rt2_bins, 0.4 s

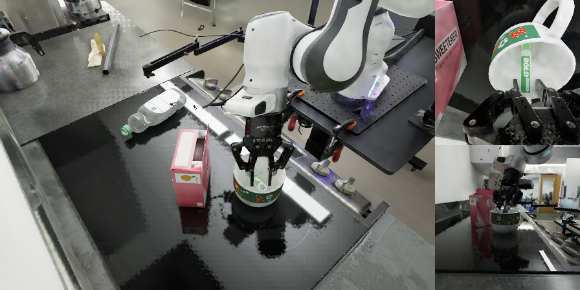R 581 119 88, 26 33 -91, -79 62 0, 35. Camera 903 362 634, -42 -53 -74, -78 63 0

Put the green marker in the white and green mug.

0 124 122 159 128 128 128 141
